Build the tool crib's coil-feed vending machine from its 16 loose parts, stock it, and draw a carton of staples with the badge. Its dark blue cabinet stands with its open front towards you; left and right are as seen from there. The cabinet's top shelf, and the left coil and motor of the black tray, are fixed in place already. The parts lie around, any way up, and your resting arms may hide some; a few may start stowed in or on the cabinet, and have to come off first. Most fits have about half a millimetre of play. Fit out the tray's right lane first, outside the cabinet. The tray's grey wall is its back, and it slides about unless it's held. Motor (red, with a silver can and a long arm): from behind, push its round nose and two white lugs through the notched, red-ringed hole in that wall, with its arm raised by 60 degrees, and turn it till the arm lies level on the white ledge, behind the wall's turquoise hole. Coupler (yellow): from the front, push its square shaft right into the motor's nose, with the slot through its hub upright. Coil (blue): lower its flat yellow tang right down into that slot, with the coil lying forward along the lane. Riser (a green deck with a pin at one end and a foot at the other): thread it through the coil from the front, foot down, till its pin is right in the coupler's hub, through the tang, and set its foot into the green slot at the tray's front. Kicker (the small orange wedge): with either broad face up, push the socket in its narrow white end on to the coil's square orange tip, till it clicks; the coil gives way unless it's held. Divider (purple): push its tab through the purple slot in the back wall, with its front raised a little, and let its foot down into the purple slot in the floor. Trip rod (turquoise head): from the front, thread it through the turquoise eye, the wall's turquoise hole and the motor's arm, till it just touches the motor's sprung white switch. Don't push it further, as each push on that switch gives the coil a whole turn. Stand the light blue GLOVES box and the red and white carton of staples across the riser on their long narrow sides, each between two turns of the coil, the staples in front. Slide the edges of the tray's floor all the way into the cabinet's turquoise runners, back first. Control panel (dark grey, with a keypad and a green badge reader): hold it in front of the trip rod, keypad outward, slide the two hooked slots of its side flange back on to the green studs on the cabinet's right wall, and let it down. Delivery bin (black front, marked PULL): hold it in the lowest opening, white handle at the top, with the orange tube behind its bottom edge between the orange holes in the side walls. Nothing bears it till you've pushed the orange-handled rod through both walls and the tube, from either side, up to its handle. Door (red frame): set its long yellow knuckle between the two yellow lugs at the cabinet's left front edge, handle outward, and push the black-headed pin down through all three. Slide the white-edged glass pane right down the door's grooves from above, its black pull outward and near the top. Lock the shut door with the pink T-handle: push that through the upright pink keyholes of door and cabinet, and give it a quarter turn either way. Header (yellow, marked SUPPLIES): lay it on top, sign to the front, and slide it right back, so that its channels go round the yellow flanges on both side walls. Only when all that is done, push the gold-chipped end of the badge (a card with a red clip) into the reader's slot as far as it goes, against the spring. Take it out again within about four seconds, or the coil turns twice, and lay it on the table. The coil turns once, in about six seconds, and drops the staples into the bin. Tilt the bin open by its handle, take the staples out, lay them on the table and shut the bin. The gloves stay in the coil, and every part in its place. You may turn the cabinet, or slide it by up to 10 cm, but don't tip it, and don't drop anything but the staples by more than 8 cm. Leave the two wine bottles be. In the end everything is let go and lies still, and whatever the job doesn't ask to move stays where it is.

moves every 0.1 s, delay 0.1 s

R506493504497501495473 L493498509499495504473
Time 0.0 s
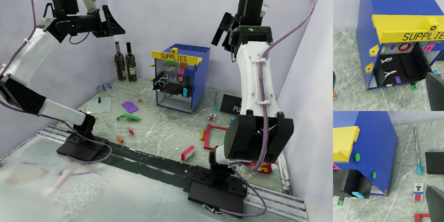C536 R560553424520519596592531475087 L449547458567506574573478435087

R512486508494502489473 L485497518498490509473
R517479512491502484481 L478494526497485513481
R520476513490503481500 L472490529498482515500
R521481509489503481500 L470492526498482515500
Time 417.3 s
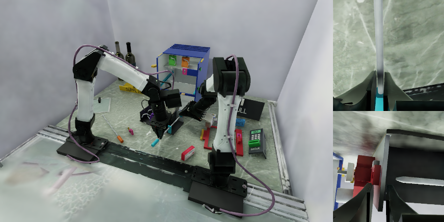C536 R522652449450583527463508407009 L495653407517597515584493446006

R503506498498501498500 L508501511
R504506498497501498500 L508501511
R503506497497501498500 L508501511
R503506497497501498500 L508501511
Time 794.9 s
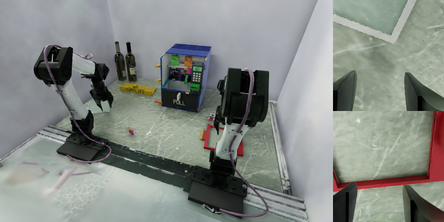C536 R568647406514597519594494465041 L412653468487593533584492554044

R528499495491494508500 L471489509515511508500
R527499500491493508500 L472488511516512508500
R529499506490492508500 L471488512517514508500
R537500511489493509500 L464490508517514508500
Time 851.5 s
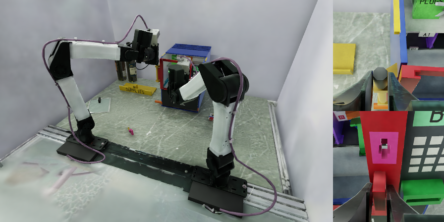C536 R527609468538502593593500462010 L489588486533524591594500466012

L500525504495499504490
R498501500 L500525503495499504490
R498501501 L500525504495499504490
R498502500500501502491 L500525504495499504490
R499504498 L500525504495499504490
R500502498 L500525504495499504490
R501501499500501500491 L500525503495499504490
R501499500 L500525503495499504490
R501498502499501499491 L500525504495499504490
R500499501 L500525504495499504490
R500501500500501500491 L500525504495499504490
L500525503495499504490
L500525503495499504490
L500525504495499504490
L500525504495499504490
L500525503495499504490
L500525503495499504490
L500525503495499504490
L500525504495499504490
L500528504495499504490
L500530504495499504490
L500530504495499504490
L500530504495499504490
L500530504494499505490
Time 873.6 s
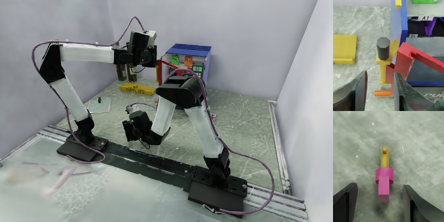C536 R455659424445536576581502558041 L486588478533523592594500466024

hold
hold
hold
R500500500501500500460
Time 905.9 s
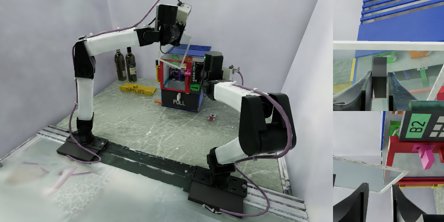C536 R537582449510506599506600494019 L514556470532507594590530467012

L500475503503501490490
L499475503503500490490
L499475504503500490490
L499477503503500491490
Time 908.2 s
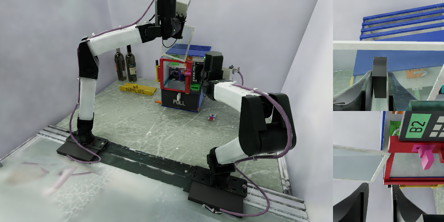C536 R537582449510506599506600494019 L516549474533501595592522468012

L510505497
L509505497
L507505497
L504505497
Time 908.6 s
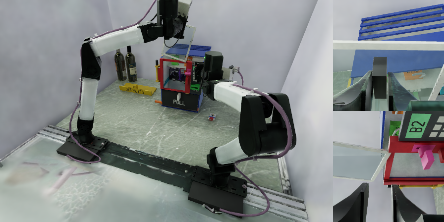C536 R537582449510506599506600494019 L517549475533501595592523468012

L503504495
L503504493
L503504493
L504504494
L504504494
L503504494
L503504495
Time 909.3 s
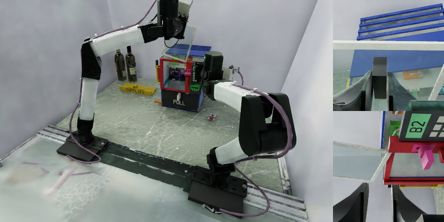C536 R537582449510506599506600494019 L518549474533501594592523468012

L502504497
L502504498
L502503499
L502503499
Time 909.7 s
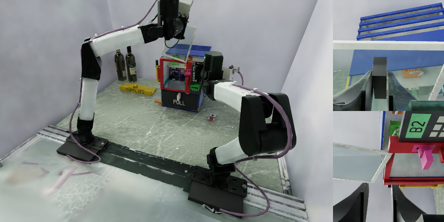C536 R537582449510506599506600494019 L518549473532501595592523468012

L502503500
L502503500
L502503500
L502503500
L502503500
L502503500
L502503500
L502503500
L502503500
L502502500
L501502500
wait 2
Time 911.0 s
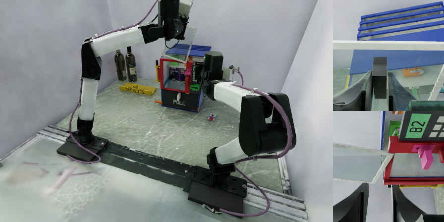C536 R537582449510506599506600494019 L518550473532501595592523469012

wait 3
L501495500
L501490500
L501484500
L500477500
L498478499
L496479498501501496490
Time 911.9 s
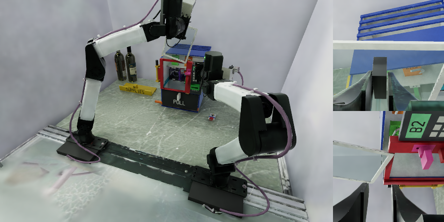C536 R537582449510506599506600494019 L519549474532504595591526468012

L490483496501501495490
L485484493501501494490
L481486491501501493490
L478484490501501492490
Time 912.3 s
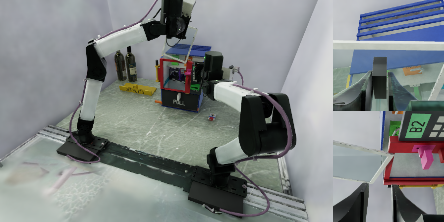C536 R537582449510506599506600494019 L519551473532505594591527467012

L478480492503499491490
L476475496504497491490
L476474500504496492490
L478472501504496492490
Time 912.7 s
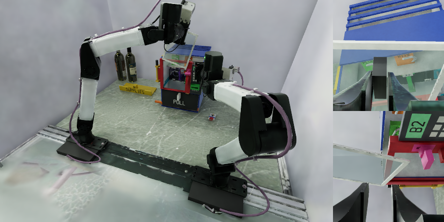C536 R537582449510506599506600494019 L519555471536507593590525463012

L479474501504496493490
L478476501504496494490
L477477501504496494490
L477476502504496494490
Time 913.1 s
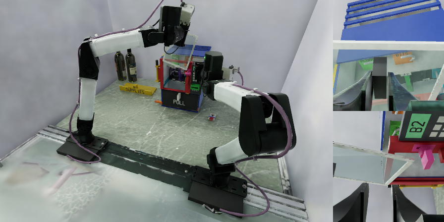C536 R537582449510506599506600494019 L520557471536507593590524463012

L477472502504496494490
L478469502504496494490
L477468502504496494490
L477468502504495494490
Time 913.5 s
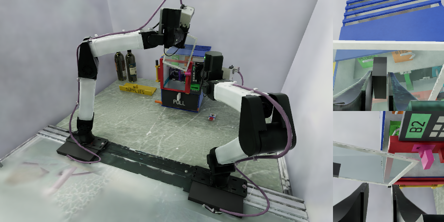C536 R537582449510506599506600494019 L520559471536506593590524463012

L477469502504495494490
L477469502504495494490
L479471502504496495490
L483479502503496497490
L491491502502497500490
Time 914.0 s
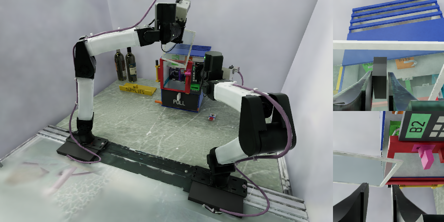C536 R537582449510506599506600494019 L516552470536502593592519465012

L499503502501498503490
L505509502500500504490
L506510502499500503490
L506510501
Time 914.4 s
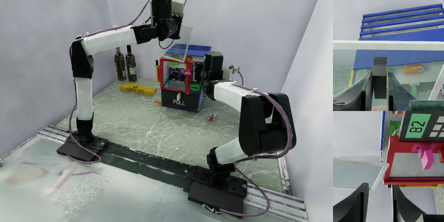C536 R537582449510506599506600494019 L513548470533500594593518467012

L506510501
L506509501
L505508501
L504506501
L501502500
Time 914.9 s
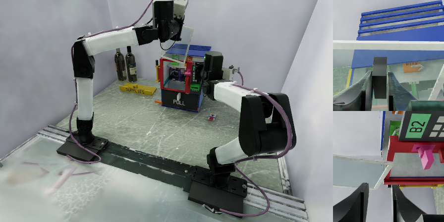C536 R537582449510506599506600494019 L514551471533501594592520467012

hold
L499497500
L499497500
L499496500
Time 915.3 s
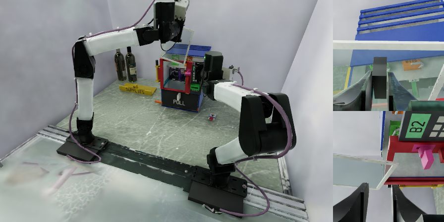C536 R537582449510506599506600494019 L515552471533502594592521467012

L499496500
L498496500
L498496500
L498496503502500499490
L498496505504500500490
L498496505504500500490
L498497504503500500490
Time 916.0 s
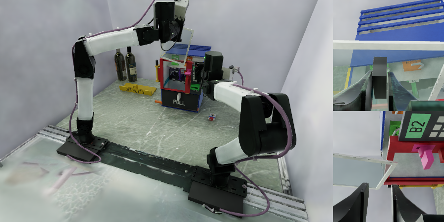C536 R537582449510506599506600494019 L515551471533501594592520468012

L499499502
hold
hold
L500500504
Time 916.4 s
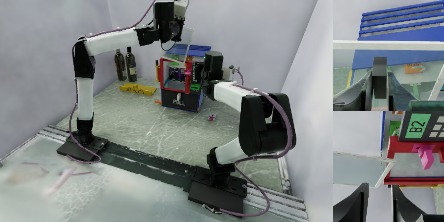C536 R537582449510506599506600494019 L514551472533500595593521468012

L500500506
L500500508502501500490
L500500508
L502501507
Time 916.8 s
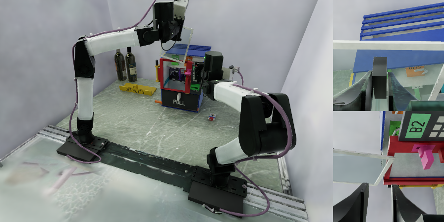C536 R537582449510506599506600494019 L514551473533499595593521468012

L502500507
L502500505
L502500503
L505500502
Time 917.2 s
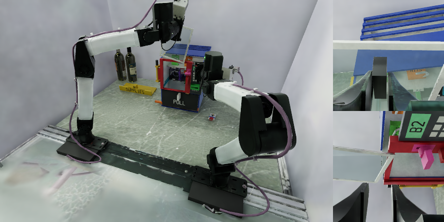C536 R537582449510506599506600494019 L514551475533498594592521468012

L508500501
L508500501
L510500500
L512500499
L512500499
L511501498
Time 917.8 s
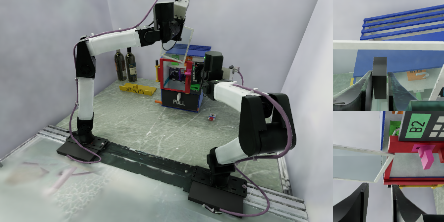C536 R537582449510506599506600494019 L515551475533498594592522468012

L509501498
L507501495
L506501493
L506501493
L505501495
L506501495
L506501495
L506501495
L506501494
L506501495
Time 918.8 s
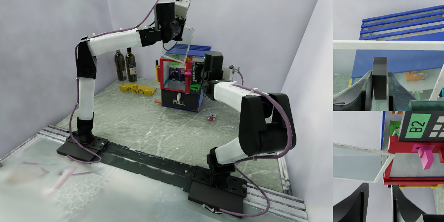C536 R537582449510506599506600494019 L516551475533498594592522468012

L504501497
hold
hold
L500497500
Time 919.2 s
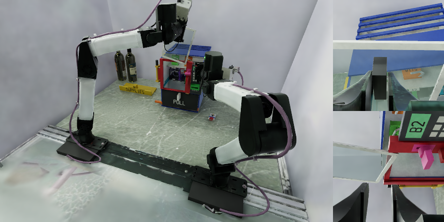C536 R537582449510506599506600494019 L517552474533498594592523468012

L500497500
L500498500
hold
hold
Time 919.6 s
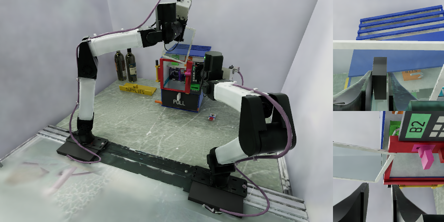C536 R537582449510506599506600494019 L517551474533498594592522468012

hold
hold
L500500499
L500500498
L500500497
L500500497
L500500497
L500500498
L500500498
L500500498
L500500498
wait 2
L501500500
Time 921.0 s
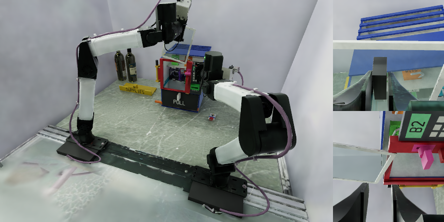C536 R537582449510506599506600494019 L517551474532498595593521469012

hold
L502500501
L502500502
L502500502
L502500502
L502500502
L502500502
L502500502
L502500502
L502500502
L502500502
L502500502
L502500501
L503501500
L503501500
L502501500
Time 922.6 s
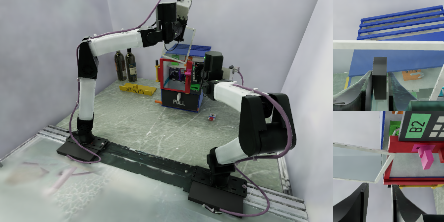C536 R537582449510506599506600494019 L517551474533498594592522469012

L502501500
hold
L502501500
L502501500
hold
L502501500
L502501500
L502501499
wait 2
L500501499
L500501498
L499501497
L499501496
L499501495
L499501495
L499501495
L499501495
L499501495
L499501495
L499501496
L499501496
L499501496
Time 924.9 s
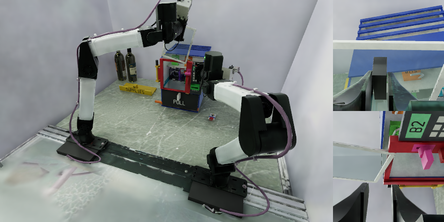C536 R537582449510506599506600494019 L517551474533498594592522468012

L499501496
L499500496
L499499496
L500499496
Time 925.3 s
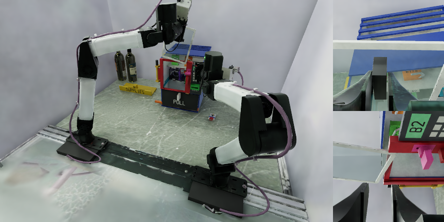C536 R537582449510506599506600494019 L517551474532498595593521469012

L500499497
L500499498
L500499498
L500499498
L500499498
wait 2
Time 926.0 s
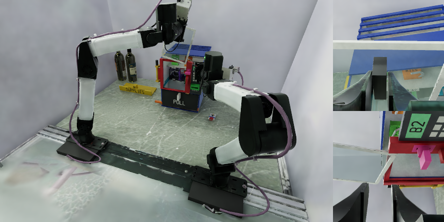C536 R537582449510506599506600494019 L517551473532498595593522469012

hold
hold
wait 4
L500493502
L500486501
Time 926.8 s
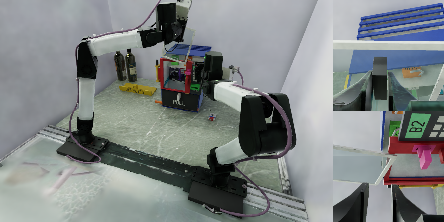C536 R537582449510506599506600494019 L517551472533498595592522469012

L500479501
L497475504
L490487513501493504490
L488502517501491508490
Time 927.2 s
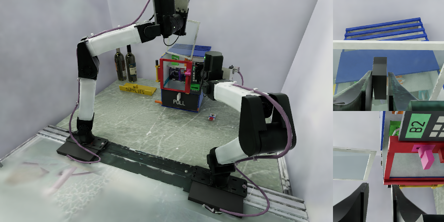C536 R537582449510506599506600494019 L520542468541495591591514460012

L483514514502491509490
L478515510503491508490
L477513510503491508490
L473501510504491504490
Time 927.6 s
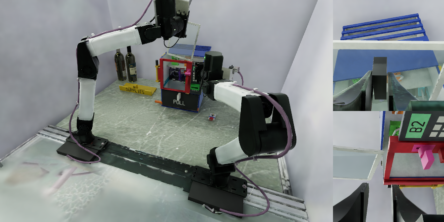C536 R537582449510506599506600494019 L521548468542497591590517459012

L471489510505491500490
L469489511505490499490
L472491513505490500490
L476495514504490502490
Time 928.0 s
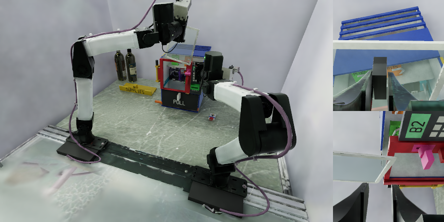C536 R537582449510506599506600494019 L520550467543496590589517458012

L478499515504490503490
L479501515503490504490
L478499515503490504490
L477494515503489503490
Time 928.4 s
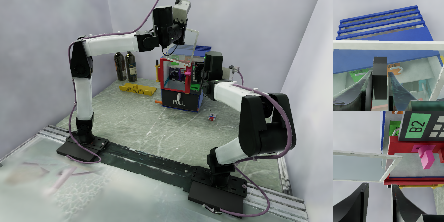C536 R537582449510506599506600494019 L520553467543495590589517458012

L476491515503489502490
L475490515503489503490
L475491515503489503490
L475492515503489504490
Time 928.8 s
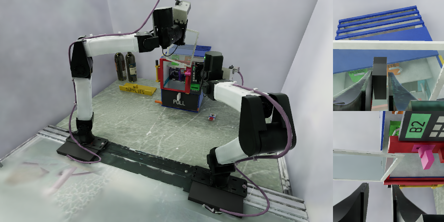C536 R537582449510506599506600494019 L520553467543495590589517458012

L477492513503490503490
L481495512502491503490
L486498511501493502490
L493502507500495502490
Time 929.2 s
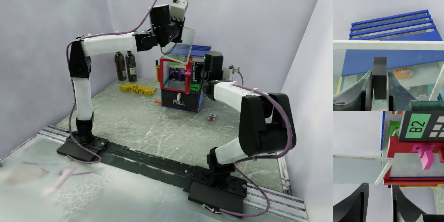C536 R537582449510506599506600494019 L516550469538493592591519463012

L499504503
L502504500
L504503499
L504503499
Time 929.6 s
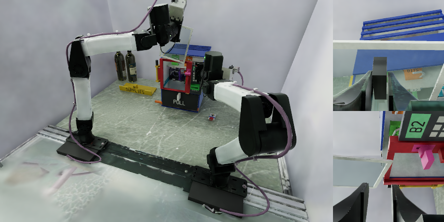C536 R537582449510506599506600494019 L513550470534493594593520468012

L504503499
L504503499
L504503499
L504503499
L504503499
L504503499
L504503499
L504503499
L503503499
L503503500
L503503500
L502502500
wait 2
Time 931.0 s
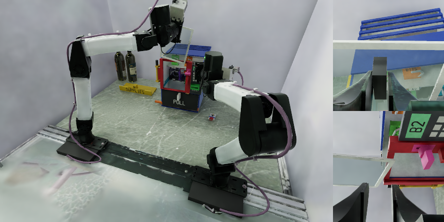C536 R537582449510506599506600494019 L514551470535494593592520467012

L499498500
L499498500
L499498500
L498497502
L496497504
L497497504
L497497503
L497497503
